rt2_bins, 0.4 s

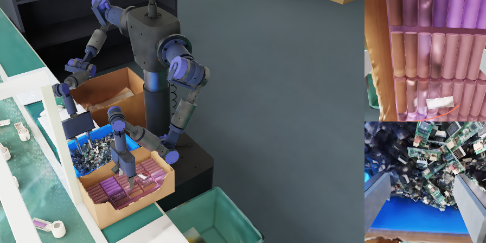R 482 191 133, 0 45 -89, -99 -10 -6, 52. L 416 489 136, 2 3 -100, 4 -100 -3, 90. Camera 822 1504 1324, -45 -64 -63, -82 58 0

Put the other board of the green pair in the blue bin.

0 128 86 178 128 128 128 108 128 128 128 128 128 128 1
